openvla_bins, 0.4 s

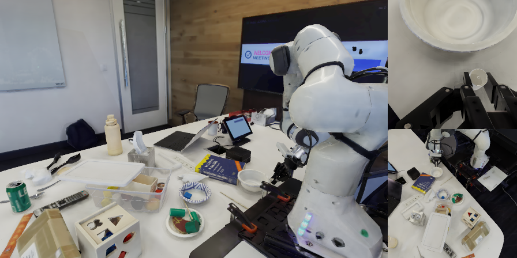R 408 265 1083, -58 75 30, 6 -33 94, 23. Camera 635, 3 -94 -33

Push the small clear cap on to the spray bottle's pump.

129 76 110 127 128 128 1
